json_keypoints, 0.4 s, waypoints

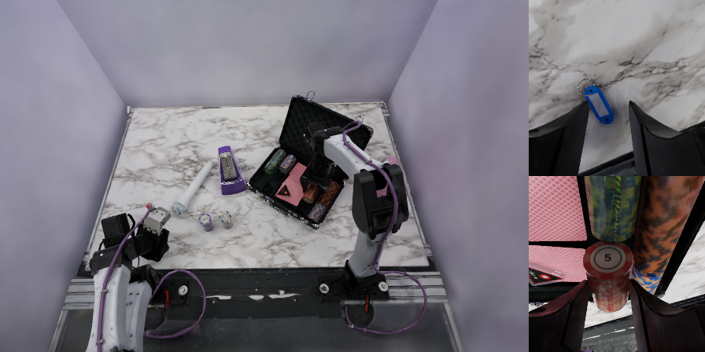R 298 -202 70, -1 -2 -100, -56 -83 3, 40. L 140 298 31, 53 -26 -80, -44 -90 0, 40. Camera -124 -47 905, 50 1 -86, -2 -100 -2
{"right": {"points": [299.8, -199.3, 190.4, 314.7, -177.5, 69.6, 281.6, -227.0, 71.2]}, "left": {"points": [76.2, 329.6, 127.5, 127.0, 271.2, 31.1, 153.7, 325.0, 31.2]}}

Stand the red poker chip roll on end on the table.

{"right": {"points": [242.9, -156.1, 229.3, 287.0, -144.6, 116.6, 269.1, -179.9, 113.0]}, "left": {"points": [72.5, 319.6, 131.5, 123.0, 264.7, 32.9, 147.1, 319.4, 32.9]}}
